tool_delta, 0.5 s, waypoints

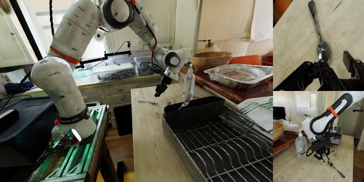R 118 397 709, -53 84 -6, 58 42 70, 32. Camera 453, -5 43 90, 99 11 0

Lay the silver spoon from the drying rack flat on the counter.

R520468420502499500552
